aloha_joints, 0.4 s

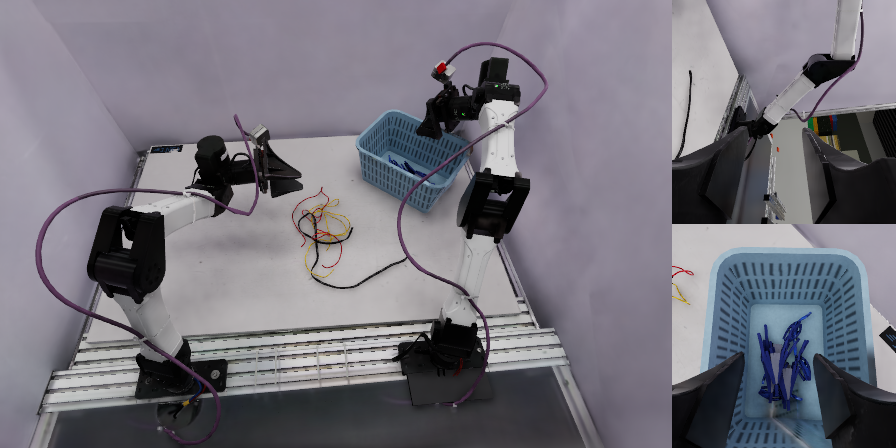R joints -17 130 139 -60 -53 -45, 539 -341 252, 59 65 -47, 74 -67 1, 59. L joints -17 108 71 37 68 -79, 366 8 259, 7 -100 -1, -18 -2 98, 49. Camera -186 -46 864, 57 -4 -82, -8 -100 -1
[-0.304, 1.887, 1.234, 0.642, 1.187, -1.380, 0.57, -0.290, 2.264, 2.421, -1.043, -0.927, -0.778, 0.69]

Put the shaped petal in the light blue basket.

[-0.304, 1.887, 1.234, 0.642, 1.187, -1.380, 0.58, -0.290, 2.284, 2.428, -1.059, -0.922, -0.779, 0.68]
